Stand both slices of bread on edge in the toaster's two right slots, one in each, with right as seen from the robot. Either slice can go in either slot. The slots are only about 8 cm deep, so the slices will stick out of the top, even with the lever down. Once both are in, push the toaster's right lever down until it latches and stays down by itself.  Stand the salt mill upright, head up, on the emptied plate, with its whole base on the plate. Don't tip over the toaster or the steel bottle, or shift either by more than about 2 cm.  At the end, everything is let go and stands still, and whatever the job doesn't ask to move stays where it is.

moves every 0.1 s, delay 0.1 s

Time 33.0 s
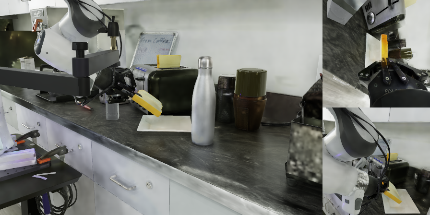C514 R483550489572555542560420503008e363429479

R539469506471480506492
R544467507471480505492
R535477505479487503492
R538478506478487502493
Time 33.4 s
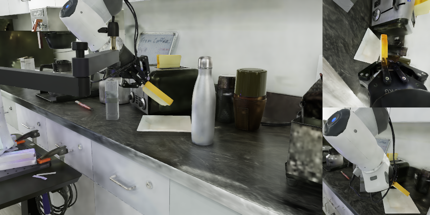C514 R491542491560569540560428535008e364429480

R542476507475484501493
R549465513472481499493
R553456519471480496493
R547450527472481492493
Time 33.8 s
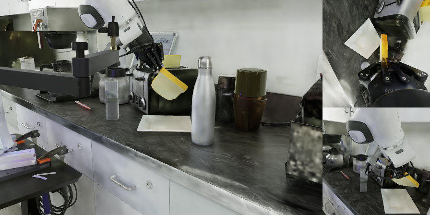C514 R502532493553579531551441563008e367429483

R539448533473481489493
R524446542475482485493
R513444548477482482493
R496446555480481480493
